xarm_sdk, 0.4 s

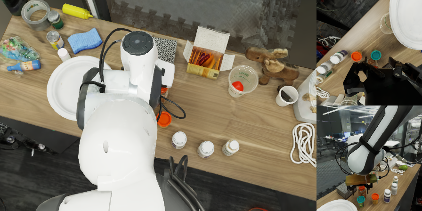R 574 197 111, -1 2 -100, 64 77 1, 75. Camera 259 62 1082, 28 8 -96, 26 -97 0
arm.set_servo_cartesian([574.5, 197.0, 111.0, 179.3, -0.9, 140.1])
arm.set_gripper_position(776)

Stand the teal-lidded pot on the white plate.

arm.set_servo_cartesian([585.0, 195.1, 105.9, 180.1, 0.0, 140.1])
arm.set_gripper_position(781)
